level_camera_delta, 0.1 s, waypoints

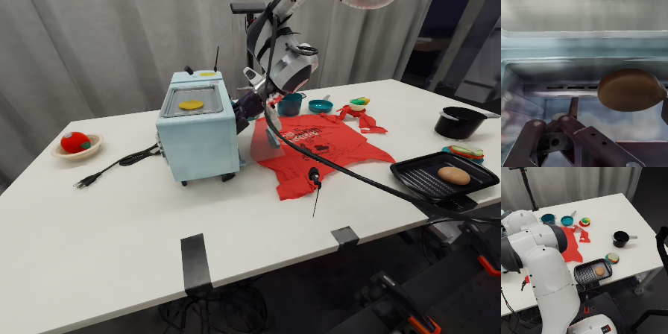R -111 316 587, -79 60 -12, 15 1 -99, 82. Camera 404, -2 62 78, 100 3 0

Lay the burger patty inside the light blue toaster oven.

R565465493499497499486
